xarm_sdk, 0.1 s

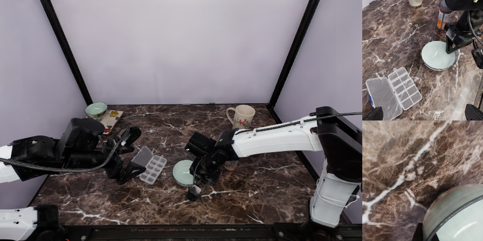R 184 -62 49, 14 26 -96, 45 84 29, 6. L 164 146 205, 42 -66 -63, -84 -54 0, 92. Camera -176 -1 655, 76 0 -65, 0 -100 -1
right.set_servo_cartesian([184.2, -62.2, 48.7, 162.9, 0.1, 151.8])
right.set_gripper_position(56)
left.set_servo_cartesian([163.6, 146.0, 205.3, 179.9, -51.3, -57.2])
left.set_gripper_position(848)

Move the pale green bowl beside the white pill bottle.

right.set_servo_cartesian([182.4, -62.3, 47.6, 163.2, 0.1, 151.8])
right.set_gripper_position(0)
left.set_servo_cartesian([163.7, 145.8, 205.1, 179.8, -51.2, -57.1])
left.set_gripper_position(847)
